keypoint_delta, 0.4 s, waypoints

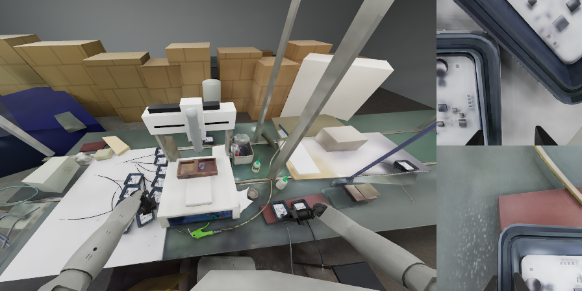R 413 889 194, -74 67 -5, -11 -4 99, 11. L -447 893 251, 3 100 0, 85 -2 53, 33. Base. Camera 965, -1 73 69, 100 1 0

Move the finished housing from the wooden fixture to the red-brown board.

R501503500498499511501500490 L500520497495499497503499501 B500500500
